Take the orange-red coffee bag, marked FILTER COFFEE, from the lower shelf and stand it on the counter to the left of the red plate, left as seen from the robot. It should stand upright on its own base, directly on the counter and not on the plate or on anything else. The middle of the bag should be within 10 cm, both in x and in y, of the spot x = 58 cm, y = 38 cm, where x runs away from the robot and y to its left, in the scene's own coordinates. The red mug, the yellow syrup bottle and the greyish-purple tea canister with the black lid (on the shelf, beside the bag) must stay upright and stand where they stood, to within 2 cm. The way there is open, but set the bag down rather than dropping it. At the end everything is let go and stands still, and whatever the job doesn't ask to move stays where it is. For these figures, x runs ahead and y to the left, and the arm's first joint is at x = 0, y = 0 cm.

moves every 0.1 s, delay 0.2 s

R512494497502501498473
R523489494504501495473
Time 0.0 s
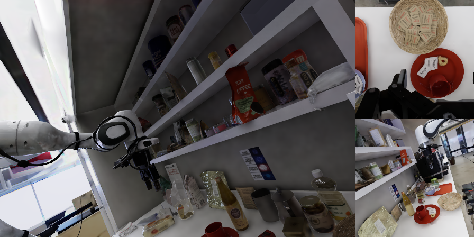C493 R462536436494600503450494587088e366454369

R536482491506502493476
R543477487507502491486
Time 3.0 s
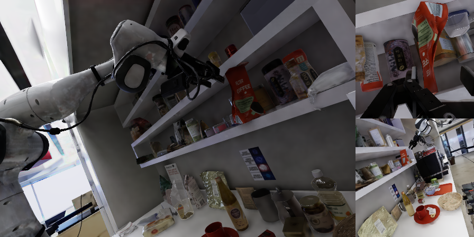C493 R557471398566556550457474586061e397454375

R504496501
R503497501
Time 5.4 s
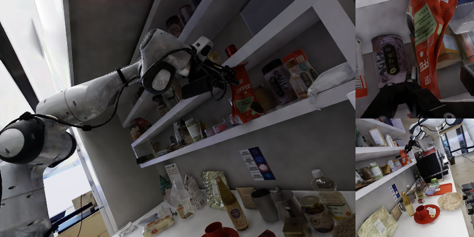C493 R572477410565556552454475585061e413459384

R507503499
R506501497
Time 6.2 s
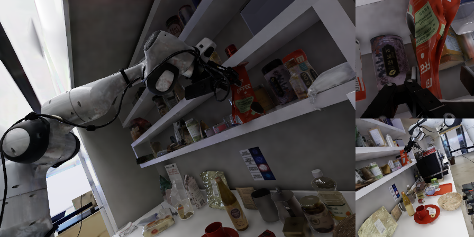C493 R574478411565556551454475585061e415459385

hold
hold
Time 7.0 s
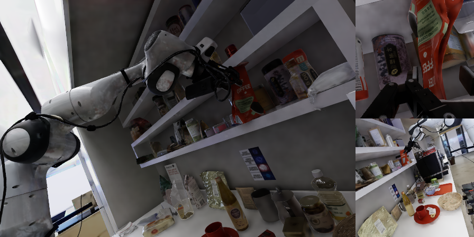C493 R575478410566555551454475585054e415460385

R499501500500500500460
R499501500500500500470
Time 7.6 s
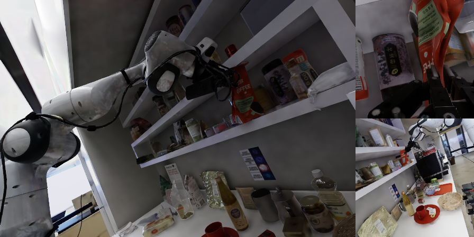C493 R575478410566555551454476586012e415460385

R499500500501500500489
hold
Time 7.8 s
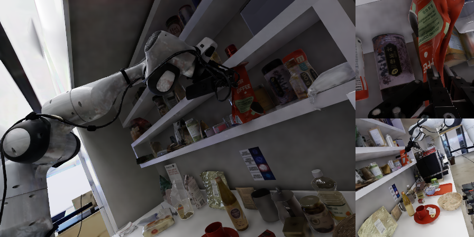C493 R575478410566555551454476586011e415460385

hold
hold
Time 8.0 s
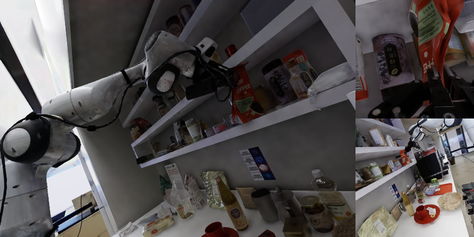C493 R575478411566555551454475585011e415460385

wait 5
R493500497
R488500494
R479500489
R471500485
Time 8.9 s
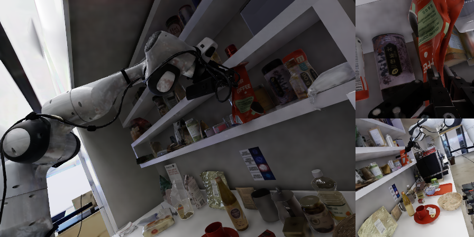C493 R575478410566555551455475585011e415459385

R461500480
R453500478
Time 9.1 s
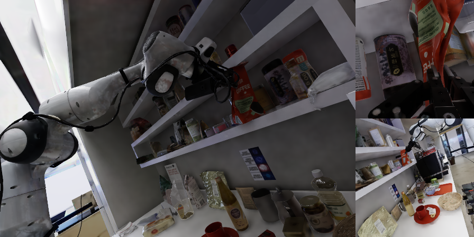C493 R574478409567554551455475586011e413459384

R460500484
R456500485
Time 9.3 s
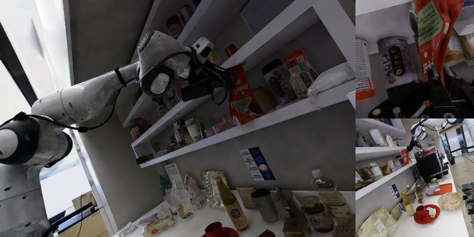C493 R570478405567554551455474586011e409457382

R454501486
R454502486
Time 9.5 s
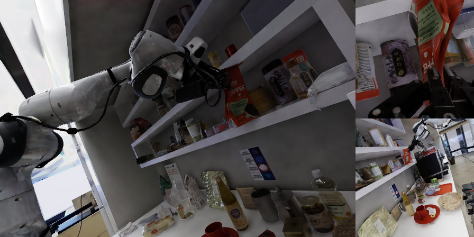C493 R564478402567554552455474585011e404455379

R451503498
R450503509
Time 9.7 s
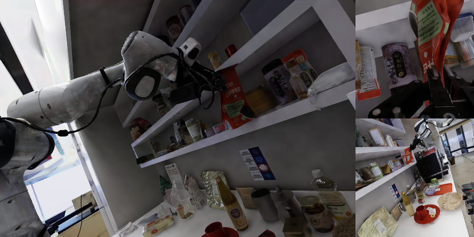C493 R559478400567554552455474585011e399454376

R449504519
R460503516
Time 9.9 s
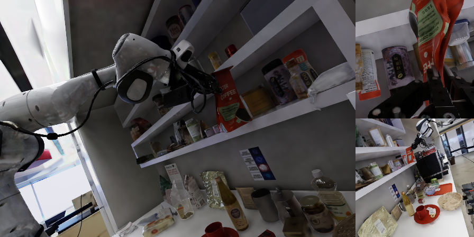C493 R553478400567554552454475585011e393453373

R464504520500503502490
R466506522500505502490
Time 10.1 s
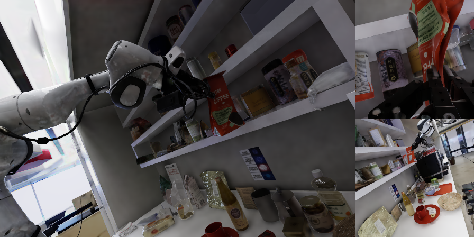C493 R547479403566554552453476585011e387452371

R466507528500506502490
R472506521500505502490
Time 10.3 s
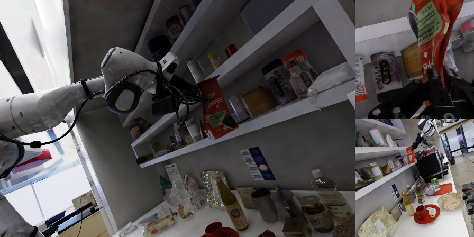C493 R542479407566554552453476585011e382452369

R473507521501505502490
R473508520501506502490
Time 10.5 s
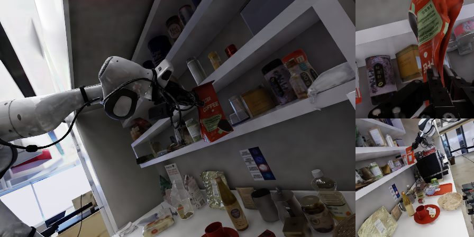C493 R538480413567554551454476586011e379453369

R471509524501506502490
R477507518500506502490
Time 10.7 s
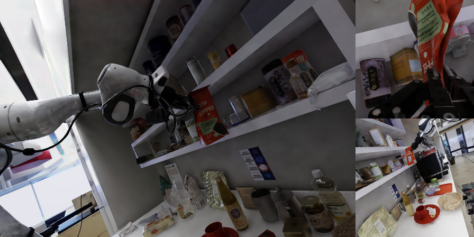C493 R534482417568554550455476586011e376453368

R477508519500506502490
R477509520501506502490
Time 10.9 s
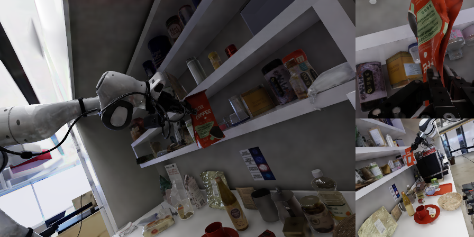C493 R531483422568554549456476587011e373453368

R475511524501506502490
R480509518501506502490
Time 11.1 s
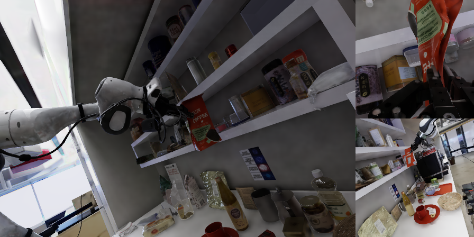C493 R527485427569554548457476587011e371453369

R480510519501506501490
R479511520501506501490
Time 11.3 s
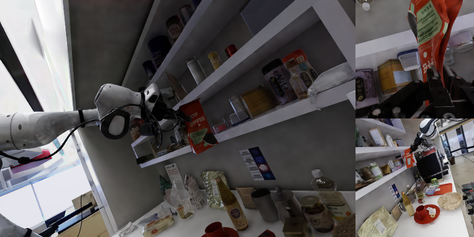C493 R524487432569554547459476588011e369453370

R477513524501506501490
R482510518501506501490
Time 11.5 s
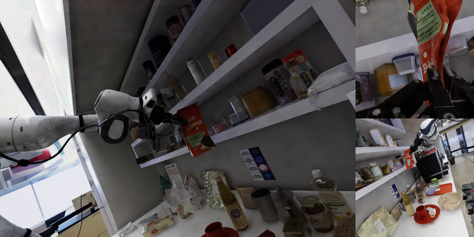C493 R521489436570554546460476588011e367453371

R482510518501506501490
R482511519501507501490
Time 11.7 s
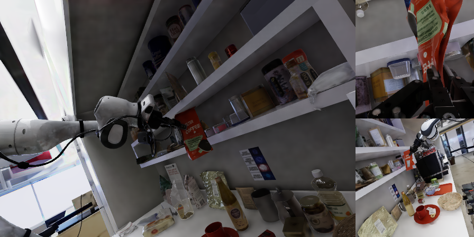C493 R517491441570555545461477589011e365454372

R479513524501507501490
R483510518502506501490
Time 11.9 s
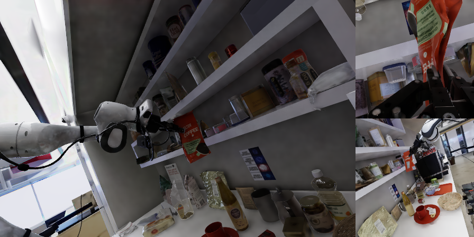C493 R514494445571555544462477590011e364454374

R483511519502506501490
R483511520502506501490
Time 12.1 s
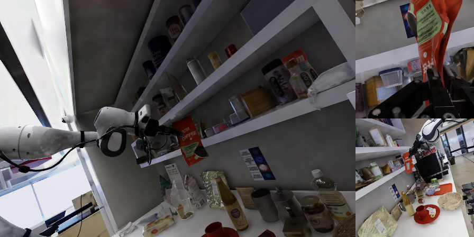C493 R511496450572555543464477590011e362454376

R481513524502507501490
R485509519502506501490
